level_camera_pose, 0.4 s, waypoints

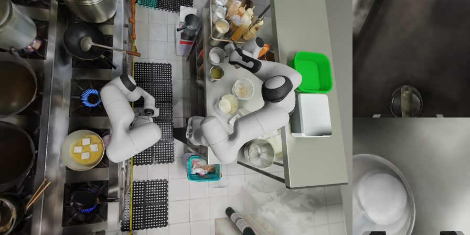R 570 908 572, -14 98 16, 63 21 -74, 40. L -265 1197 154, -99 10 -1, 9 90 43, 22. Camera 1045, 15 98 9, 99 -15 0
R642727393486598516563521426040 L434799289401510499509590543022

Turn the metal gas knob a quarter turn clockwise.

R642727393486598516563522426040 L430800289401510499509590543022
